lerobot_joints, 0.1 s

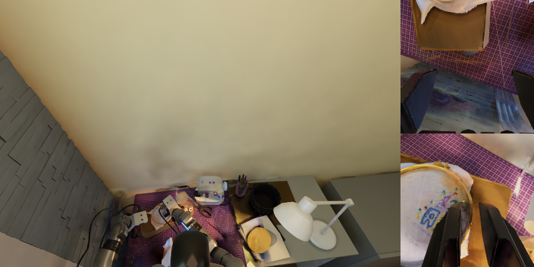R joints -67 22 14 37 10 53 -7, 353 152 93, 57 49 -66, 65 -76 -1, 16. L joints -88 108 -79 -12 -28 29 -65, 236 292 158, 18 -12 -98, -93 -35 -12, 72. Camera -88 -34 1122, 69 0 -72, -3 -100 -3
{"right_j1.pos": -67.5, "right_j2.pos": 22.2, "right_j3.pos": 14.4, "right_j4.pos": 36.7, "right_j5.pos": 10.1, "right_j6.pos": 53.0, "right_j7.pos": -6.9, "right_grip.pos": 19, "left_j1.pos": -87.6, "left_j2.pos": 108.5, "left_j3.pos": -79.4, "left_j4.pos": -12.1, "left_j5.pos": -27.7, "left_j6.pos": 29.1, "left_j7.pos": -65.2, "left_grip.pos": 88}

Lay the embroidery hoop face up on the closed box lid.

{"right_j1.pos": -67.8, "right_j2.pos": 22.1, "right_j3.pos": 13.7, "right_j4.pos": 32.5, "right_j5.pos": 10.5, "right_j6.pos": 57.5, "right_j7.pos": -7.5, "right_grip.pos": 20, "left_j1.pos": -87.6, "left_j2.pos": 108.5, "left_j3.pos": -79.4, "left_j4.pos": -12.1, "left_j5.pos": -27.7, "left_j6.pos": 29.1, "left_j7.pos": -65.2, "left_grip.pos": 89}
